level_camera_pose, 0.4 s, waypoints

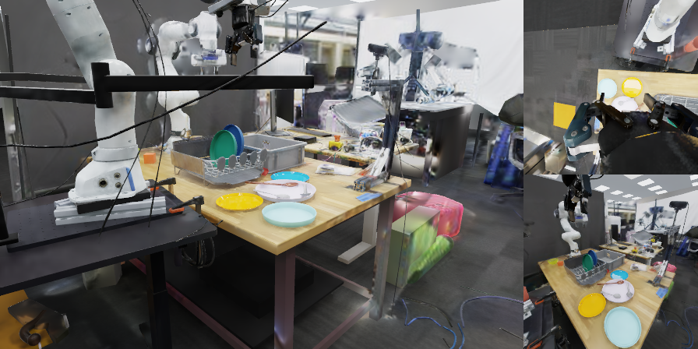R -60 -31 1194, 0 95 -32, -73 22 64, 88. Camera 476, 0 28 96, 100 0 0
R485492549500595468427522564088

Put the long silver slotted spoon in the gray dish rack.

R496516559496597477449518584083
